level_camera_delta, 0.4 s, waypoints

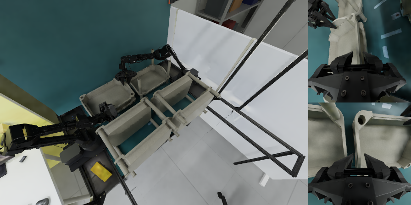R -243 723 681, -8 96 -26, -73 -23 -64, 36. L -303 754 457, 28 58 76, 47 61 -64, 37. Camera 867, 0 83 56, 100 0 0

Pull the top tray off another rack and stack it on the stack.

R555375423482541478501 L562430501472490472499
